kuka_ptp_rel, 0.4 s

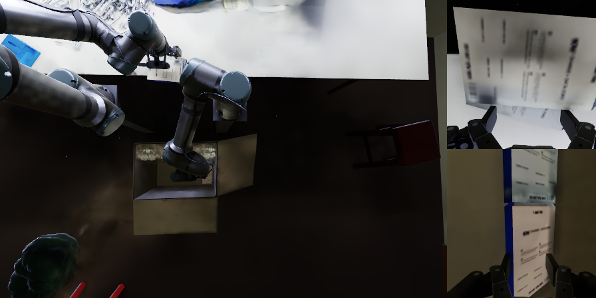R joints 66 -219 -41 -26 128 153, -407 -153 41, -2 -66 -75, -3 -75 66, 52. L joints -130 -89 -146 -24 98 141, 209 -7 782, 20 0 -98, 1 100 1, 88. Camera -246 -202 1634, 4 -7 -100, -1 -100 7

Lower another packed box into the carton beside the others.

R: PTP_REL {A1 -0.68, A2 0.84, A3 -0.78, A4 -0.65, A5 -0.16, A6 -0.88}
R: GRIP(52.4)
L: PTP_REL {A1 2.49, A2 1.25, A3 3.67, A4 -7.29, A5 -2.81, A6 5.61}
